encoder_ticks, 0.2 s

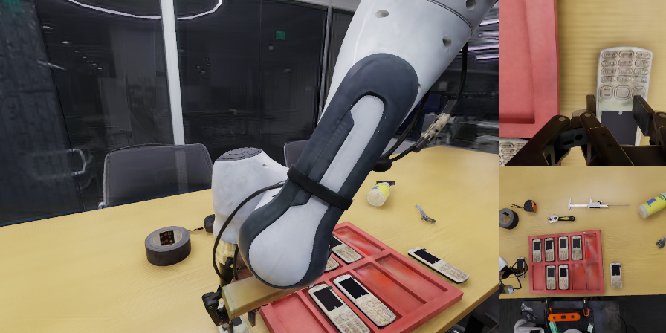R joints 33 21 5 -135 -9 156 45, 394 324 34, 0 0 -100, -1 100 0, 39. Camera 67 458 473, 86 -40 -31, -42 -91 0
2429,2282,2102,508,1947,3824,2561,39

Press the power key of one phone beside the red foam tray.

2424,2261,2103,476,1948,3834,2557,0
